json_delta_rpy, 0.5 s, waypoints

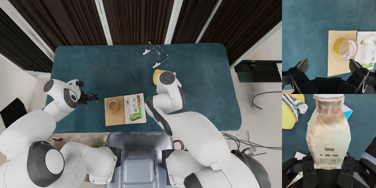R 363 -124 190, 5 -7 -100, -84 -55 0, 50. L 338 332 149, 6 -35 -93, 17 -92 36, 85. Camera 31 -1 1169, 34 2 -94, 4 -100 0

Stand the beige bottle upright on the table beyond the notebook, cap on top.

{"right": {"position": {"x": 58.6, "y": 47.0, "z": 2.8}, "rotation": {"roll": -13.7, "pitch": -8.5, "yaw": 12.9}, "grip": 0.13}, "left": {"position": {"x": -10.9, "y": -8.4, "z": 2.0}, "rotation": {"roll": -1.2, "pitch": 1.8, "yaw": -1.6}}}
